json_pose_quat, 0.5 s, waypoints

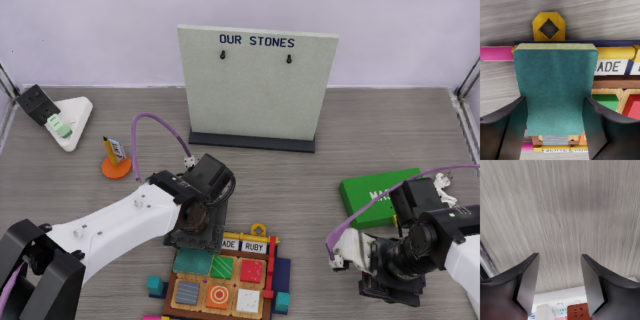R 218 -259 105, 4 27 -96, 99 -13 0, 47. L 316 81 41, 26 -4 -97, -14 -99 0, 55. Camera -11 2 861, 54 -1 -84, -1 -100 1
{"right": {"position": [0.218, -0.259, 0.105], "rotation": [0.089, -0.744, -0.654, -0.102], "gripper": 0.047}, "left": {"position": [0.316, 0.081, 0.041], "rotation": [0.011, 0.989, -0.068, 0.130], "gripper": 0.055}}

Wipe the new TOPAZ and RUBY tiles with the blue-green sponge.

{"right": {"rotation": [0.089, -0.744, -0.655, -0.102], "gripper": 0.048}, "left": {"position": [0.320, 0.080, 0.041], "rotation": [0.013, 0.988, -0.066, 0.140], "gripper": 0.014}}
